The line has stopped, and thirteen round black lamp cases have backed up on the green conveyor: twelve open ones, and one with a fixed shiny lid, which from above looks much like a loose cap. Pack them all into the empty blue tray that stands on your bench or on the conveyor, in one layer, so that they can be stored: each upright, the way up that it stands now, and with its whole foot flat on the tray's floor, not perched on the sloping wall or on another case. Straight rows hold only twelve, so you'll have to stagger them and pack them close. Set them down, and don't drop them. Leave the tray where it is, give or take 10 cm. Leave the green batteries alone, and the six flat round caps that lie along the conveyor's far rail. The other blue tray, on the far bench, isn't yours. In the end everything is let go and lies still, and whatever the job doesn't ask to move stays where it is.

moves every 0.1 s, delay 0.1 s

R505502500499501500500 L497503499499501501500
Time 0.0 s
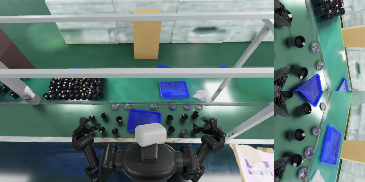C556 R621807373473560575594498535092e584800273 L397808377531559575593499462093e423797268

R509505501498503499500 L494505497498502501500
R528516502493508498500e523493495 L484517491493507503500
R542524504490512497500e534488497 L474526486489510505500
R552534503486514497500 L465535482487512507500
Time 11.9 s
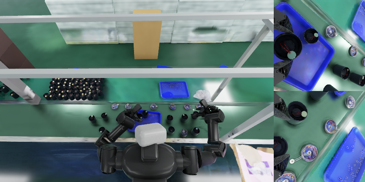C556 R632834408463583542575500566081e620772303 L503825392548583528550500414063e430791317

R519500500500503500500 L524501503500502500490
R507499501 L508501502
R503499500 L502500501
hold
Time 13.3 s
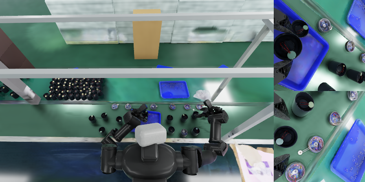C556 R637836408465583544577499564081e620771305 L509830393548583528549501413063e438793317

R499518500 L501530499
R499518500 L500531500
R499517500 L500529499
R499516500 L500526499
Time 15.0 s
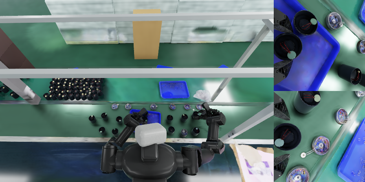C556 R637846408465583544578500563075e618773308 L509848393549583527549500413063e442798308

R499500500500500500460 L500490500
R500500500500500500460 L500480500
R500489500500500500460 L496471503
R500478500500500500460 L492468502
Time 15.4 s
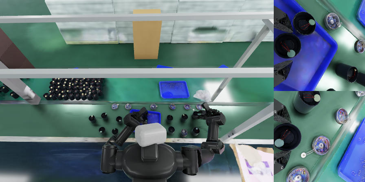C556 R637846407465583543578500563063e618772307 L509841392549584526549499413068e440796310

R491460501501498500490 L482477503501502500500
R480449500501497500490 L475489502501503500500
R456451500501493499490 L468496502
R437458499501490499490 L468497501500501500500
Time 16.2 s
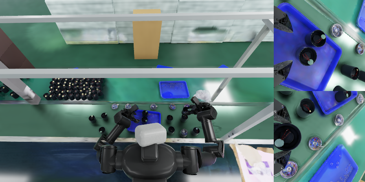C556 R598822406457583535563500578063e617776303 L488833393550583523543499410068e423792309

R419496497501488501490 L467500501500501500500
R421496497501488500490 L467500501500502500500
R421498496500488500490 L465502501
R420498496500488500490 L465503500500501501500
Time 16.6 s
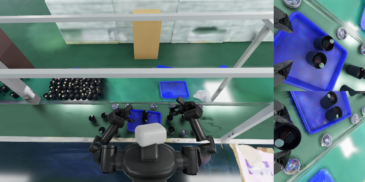C556 R565821405452583528550500587063e608781309 L476833394551583522540500408068e416790306

R421499496500488500490 L466503500500502500500
R420499496501487500490 L466503500
R421501496501488500490 L465504500499501501500
R422502496500488500490 L467505500
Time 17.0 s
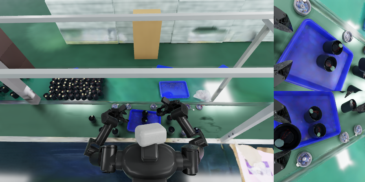C556 R533821404447583520535499594063e596783319 L463833394552583520537500407068e410788302

R422503496500488500490 L466505501500501500500
R423502497500489500490e452499523 L466505500500502500500
R429503496500489500490e454497520 L467506500
R434503496500490500490 L471505500499501501500
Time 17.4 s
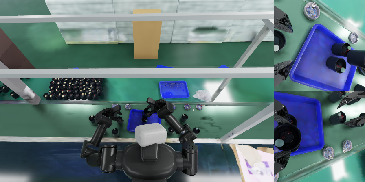C556 R502823403444582511519500598063e580782328 L451835394552583519534500406068e405785299

R458503498500494499490 L481504499
R477501498500496500490 L487503500
R493501501 L495502500
R498500500e502497503 L497502499
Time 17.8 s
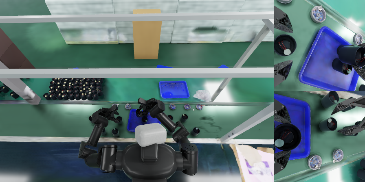C556 R490824403444583507513500599063e571781332 L446836394552583518533500406068e403783299

Re504497503
hold
hold
hold
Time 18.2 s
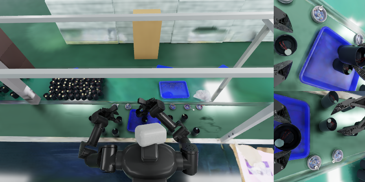C556 R490824403444583507512500599063e571780332 L445836394552583518533500406068e403783299

hold
R500507500 L498504501500500500514
R499513501 L496508502500500500514
R500522499 L497512502500500500512
R499526499 L500515501500500499505
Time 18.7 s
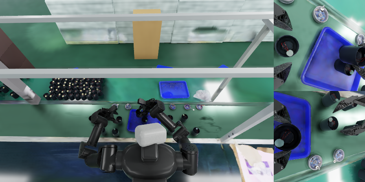C556 R490828404444583508512499599063e571781331 L444838395552583518533500406081e403784299

R501529498e504503497 L502517499
R502530499e505502498 L502519498
R504528500 L502518499
R503526498 L501516499
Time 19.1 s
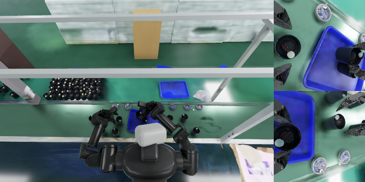C556 R491840404444583508513499599063e572783330 L444845395553583518533500406082e404785298

R501519498 L501512499
R499513498 L501509499
R498506499e503497503 L501505500
R499502499e504497503 L501502500
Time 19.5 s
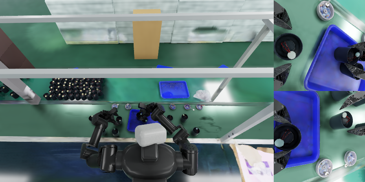C556 R490845403444582507513500599063e572784329 L444848395553583518533499406082e405786298

R502500501
hold
hold
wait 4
R500500500500500500514 L500500500500500500460
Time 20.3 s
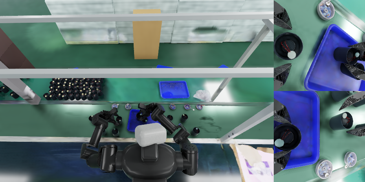C556 R491846403444583507512500599063e572783329 L444849394553583518533499406082e405786298

L500500500500500500460
R500490500 L500500500500500500460
R500480500500500500496 L500500500500500500460
R510471501501500500492 L500489500500500500460
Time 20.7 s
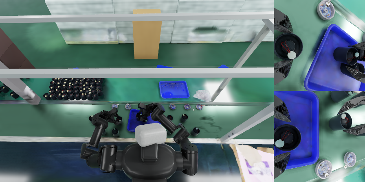C556 R490842402444583507512500599074e575782330 L444849394553583518533499406062e405786298

R520467500501501500493e525490506 L500478500500500500460
R542475500e540492498 L506460501501499501490
R558485498 L513448500501498501490
R570496496500502499500 L533449497502497500490
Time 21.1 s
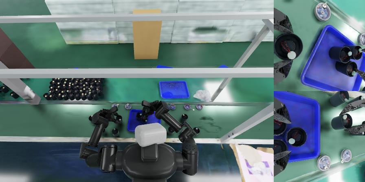C556 R506832402444583508513499599067e587779328 L448835393552584518535498406062e405785299

R571497496 L545456494502495500490
R572499495500502500500 L558474490501496499490
R573501495500503500500 L559489490501496499490
R573504494e534496469 L561499488500496499490
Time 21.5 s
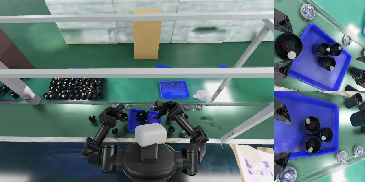C556 R535831399445583510516499599067e605777318 L466824391549584524544500410062e410787303

R572505495500502500500e529495470 L560500489500496499490
R567508496499503500500 L556502489500496499490
R564509496499503500500 L552503490500497500490
R541506497 L536503492
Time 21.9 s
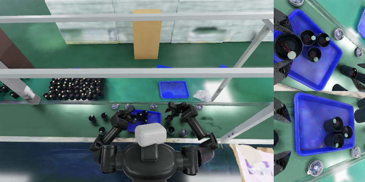C556 R561832397444582511517499599067e616774309 L488825386547584528552499414062e421791308

R525505498 L521501495501500500490e519508500
R507502498 L506500500e512506496
R504502499 L505503497
L500502499
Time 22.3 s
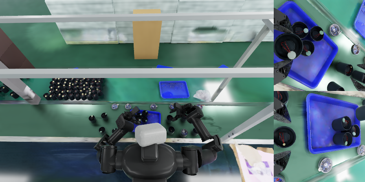C556 R568834396445583511518499598067e619773306 L493825385547583529552500414062e427794309

hold
hold
R501504500500501500514 L500508500
R502508500500501500514 L500515499
R502513499500500500511 L500522498
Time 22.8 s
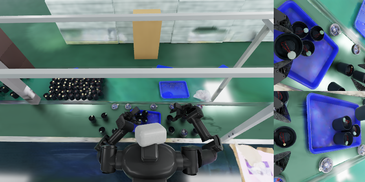C556 R568835396445583511519499598076e618773306 L493828385547583529551501414062e428795306

R500516500500500500505 L500526499
R500519499 L500530499e517512478
R499519499 L500531500e517510479
R500518499 L501529499
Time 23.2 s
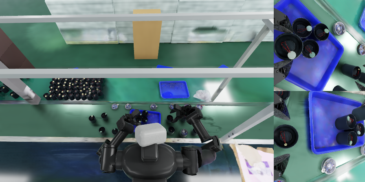C556 R568841397445582512519499598081e617775306 L494839386547583529551501414062e432798299

R500516499 L500526500
R500512498 L500519500
R500509499 L500514499
R500505499 L500506500
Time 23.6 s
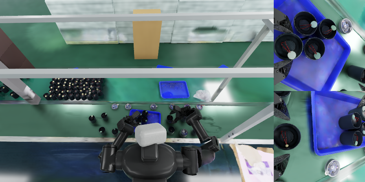C556 R568846396445582511519499598081e616776306 L494847386547583529551501414062e435800295

R500502499 L500502499
hold
hold
R500501500500500500460 L500500500499500499521
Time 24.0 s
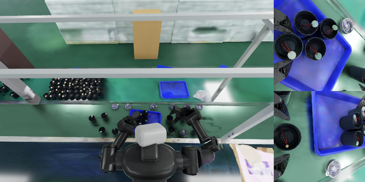C556 R568846396445582511519499598081e616776306 L494848386547583529551500414062e435800295

R500501500500500500460 L500500500499500499521
R500500500500500499460 L499490500500500500519
R500500500500500499460 L500480500500500500509
R499490500500500500460 L491470498
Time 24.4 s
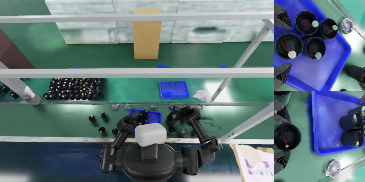C556 R568846396445583511519499598062e616776306 L494844385548583528552499415082e433799296

R499479500500500500460 L483465494501502500500
R490460501500499500490 L462475487501504501500
R481447503501498500490 L447486480501506501500
R457447506502496501490 L435496475500505501500
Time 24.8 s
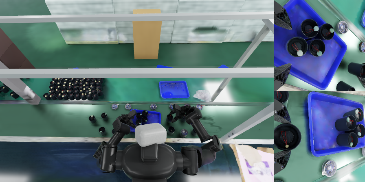C556 R564833396445583510518501598063e616774308 L481834380550583525546499411082e422796293

R441455506501495500490 L432497474500505500500
R427474504501493501490 L430501473500505501500
R425489505502493501490e460515529 L429503473500504501500
R431501502501494500490e458515525 L435506474499504501500
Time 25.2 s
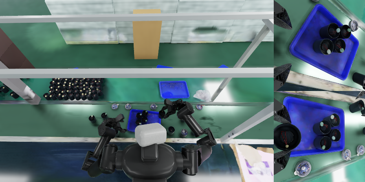C556 R539823398445583507511499599063e608775317 L456833369553582521537500407082e409790276

R436503501500494500490 L438508477499503501500
R460502503500497500490 L458506484
R478500502 L475505491499500501500
R494500502 L492502496
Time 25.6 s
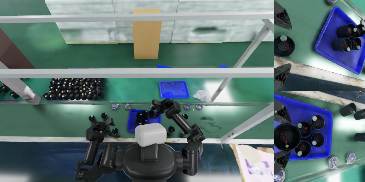C556 R521824399444583504506499600063e597778324 L439836363553583519534500406082e404785267

R497500501 L496501499
R500499501 Le496496499
hold
hold
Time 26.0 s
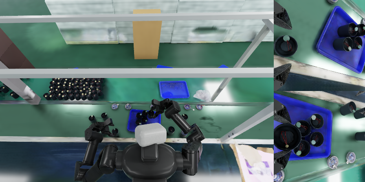C556 R520824399444583504506500600063e596779325 L438836363552583518533500406082e403784266

hold
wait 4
R501507500 L500504500
R501514500 L499508500
R501523499 L500512500
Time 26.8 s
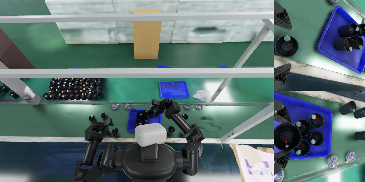C556 R520826400444583505506499600063e596779324 L437837363552583518533500406082e403784266

R500527499 L501515500
R499530498 L502517499
R498531498 L501517499
R498529498 L500516500
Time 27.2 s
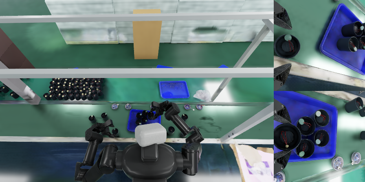C556 R520837400444583505506499600063e594782322 L437843363553583518533499406082e404785266

R499527498 L500515500
R500519498 L501511500
R500514498 L501507500
R499507500 L501503501
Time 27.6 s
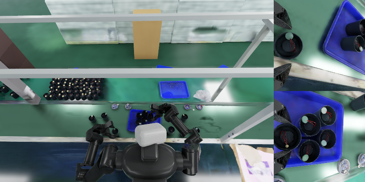C556 R519845400444583504506499600063e593783321 L437848362553583518533499406082e405786266

R499503499
hold
hold
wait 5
R500500500500499500519 L500500500500500500460
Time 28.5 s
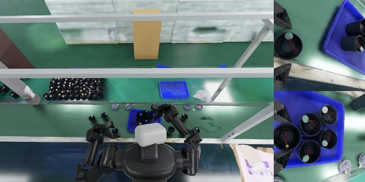C556 R519845399444583504506499600063e592783321 L437849363553583518533499406082e405786266

R500500500500499500519 L500500500500500500460
R501490500500500500518 L500500500500500500460
R501480500500500500509 L500500500500500500460
R510471499500502500500 L500489500500500500460
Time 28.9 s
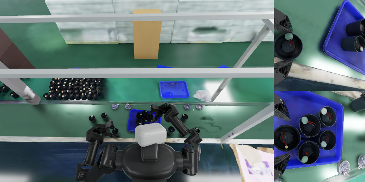C556 R519842399444583503505500600081e594783320 L437849363553583518533499406063e404786266

R519467497500505500500 L500478500500500500460
R538476491501510500500 L505461502501504500490
R552488485501513500500 L512450502501508500490
R563496481499516500500 L526450507502516501490
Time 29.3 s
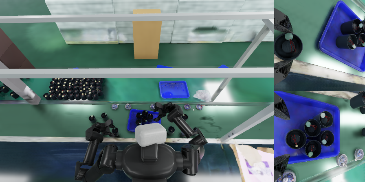C556 R533832395445583511519499598081e603782313 L440836362554583514529498404063e401784270

R564496480500516500500 L537456509502523501490
R566497480500516500500e525502449 L544474508501527500490e478481550
R566498479499517500500e519501448 L545488508501528500490e483481553
R566500479499518500500 L543498505500528501490
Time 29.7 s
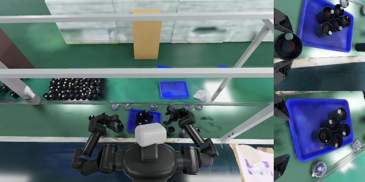C556 R559831387449583523541500591081e614782294 L457824365556583496493500400063e397779287

R567500479500517500500 L545498505500528501490
R567502478500517500500 L546499507500528500490e516497556
R567502479500517500500 L547499508500528500490e521495557
R566502479500517500500 L545501507500527501490
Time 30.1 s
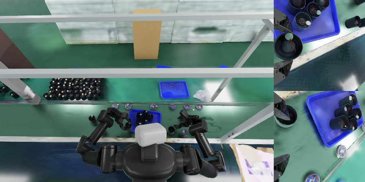C556 R585831378456583535562499579081e618780275 L475823367549583474453499411063e403778309

R567503479500517500500 L547501507501528500490
R567504479499517500500 L547502507500528500490
R568505479499518500500 L547503508500527500490e546487551
R561505481500516500500e489504480 L544504508500525500490e542479548
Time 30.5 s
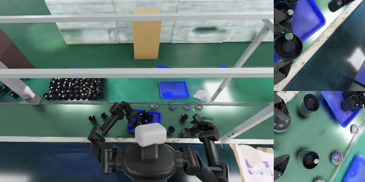C556 R612832370466583545579499561081e616780262 L495824369535583457422500437063e419777328

R556505482500515500500e490505485 L537505508500523501490
R538503488500510500500 L524504505500515501490
R521502494500505500500 L513502503500507501490
R508501498 L504501501e503489509
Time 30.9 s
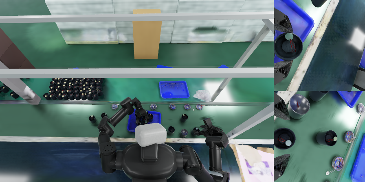C556 R628834365473583549587499549081e613781257 L505826371524584450410500457063e432771340

R503500499 Le498492505
L497500501
hold
hold
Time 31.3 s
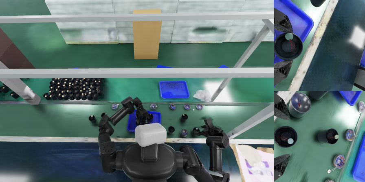C556 R628834365473583549587499549081e613781257 L506826371523583450410500457063e433769342

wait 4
R500504499 L500507500
R500507499 L500513501
R500512499 L501522500
R499514500 L501527499e504495504
R499516500 L500530499e505494506
